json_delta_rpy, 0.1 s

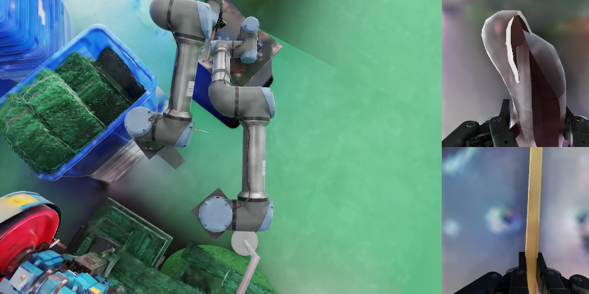R -660 -576 514, 2 -3 -100, 60 -80 4, 12. L -665 -370 519, 0 -17 -99, 100 7 -1, 48. Camera -30 224 1959, -14 -16 -98, -76 64 0

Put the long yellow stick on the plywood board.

{"right": {"grip": 0.00}, "left": {"grip": 0.09}}
